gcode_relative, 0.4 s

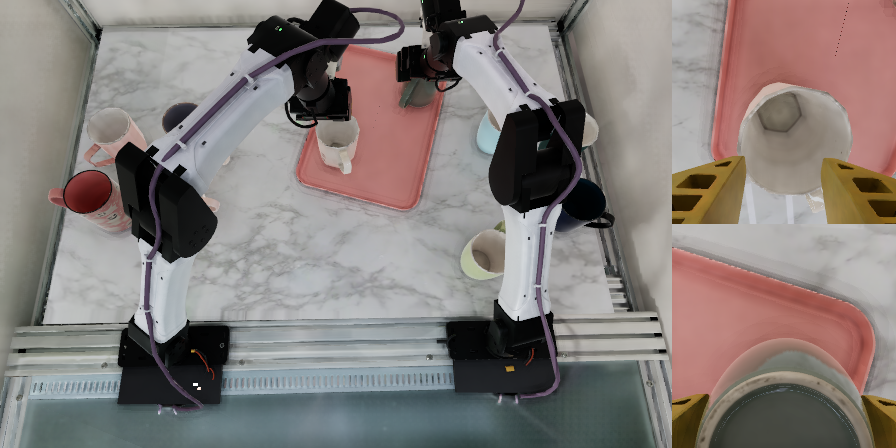R 554 -194 76, 46 1 -89, 3 -100 0, 74. L 396 12 160, 25 -18 -95, -12 -98 15, 37. Camera -34 7 810, 32 -1 -95, -2 -100 0

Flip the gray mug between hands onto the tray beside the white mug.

T1 G91 G1 X-70.4 Y19.8 Z152.9 A23.8 B-13.8 C-4.3 S34.1
T2 G91 G1 X-6.0 Y-32.5 Z43.4 A-18.6 B6.8 C1.1 S38.2
